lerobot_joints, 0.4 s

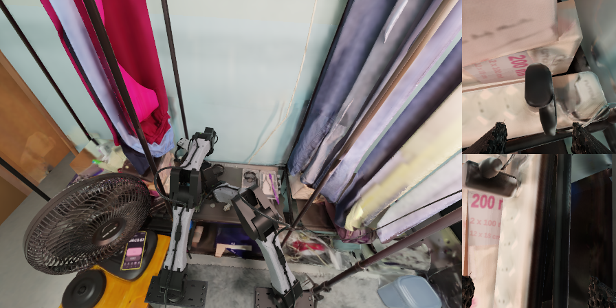R joints 41 130 87 12 -13 64, 440 243 73, 49 72 -50, 0 -57 -82, 77. L joints -4 141 134 -71 -45 -74, 523 279 122, 19 70 -69, 96 -27 -1, 46. Camera -108 18 843, 70 3 -72, 8 -100 4
{"right_j1.pos": 41.0, "right_j2.pos": 130.4, "right_j3.pos": 87.3, "right_j4.pos": 12.5, "right_j5.pos": -13.4, "right_j6.pos": 63.7, "right_grip.pos": 82, "left_j1.pos": -3.7, "left_j2.pos": 141.0, "left_j3.pos": 134.0, "left_j4.pos": -71.0, "left_j5.pos": -45.5, "left_j6.pos": -73.5, "left_grip.pos": 49}

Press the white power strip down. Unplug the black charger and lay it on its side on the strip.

{"right_j1.pos": 42.1, "right_j2.pos": 134.5, "right_j3.pos": 92.8, "right_j4.pos": 12.0, "right_j5.pos": -11.5, "right_j6.pos": 64.5, "right_grip.pos": 81, "left_j1.pos": -3.8, "left_j2.pos": 139.9, "left_j3.pos": 132.6, "left_j4.pos": -69.3, "left_j5.pos": -45.4, "left_j6.pos": -73.0, "left_grip.pos": 49}
